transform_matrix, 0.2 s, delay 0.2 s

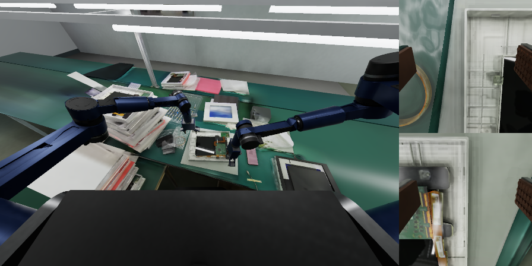R 338 -184 52, 2 -1 -100, -100 3 -2, 74. L 557 70 56, 26 -2 -96, -2 -100 1, 75. Base. Camera 21 -1 721, 63 1 -78, 0 -100 -1
right matrix: -0.026 -0.999 0.024 0.338 -1.000 0.025 -0.009 -0.184 0.008 -0.024 -1.000 0.052; gripper: 0.074
left matrix: 0.965 -0.018 0.262 0.557 -0.014 -1.000 -0.016 0.070 0.263 0.011 -0.965 0.056; gripper: 0.075
base: 0.000 0.000 0.000

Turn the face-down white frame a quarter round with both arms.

right matrix: -0.022 -0.999 0.024 0.338 -1.000 0.022 -0.008 -0.186 0.007 -0.024 -1.000 0.046; gripper: 0.026
left matrix: 0.962 -0.021 0.271 0.559 -0.017 -1.000 -0.017 0.073 0.272 0.012 -0.962 0.051; gripper: 0.026
